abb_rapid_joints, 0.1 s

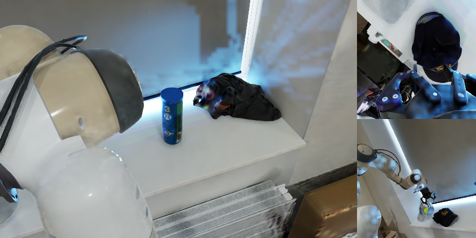R joints 38 14 -21 -123 6 134 140, 534 167 162, -2 -1 -100, 79 -61 -1, 62. Camera -185 1 907, 73 -19 -66, -25 -97 0
MoveAbsJ [38.4,14.0,-21.3,-122.8,5.6,134.1,139.6], vmax, fine, tool0;
g_MoveTo 62.2;

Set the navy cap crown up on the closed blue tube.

MoveAbsJ [40.3,12.2,-21.1,-126.3,5.1,136.9,145.3], vmax, fine, tool0;
g_MoveTo 61.6;
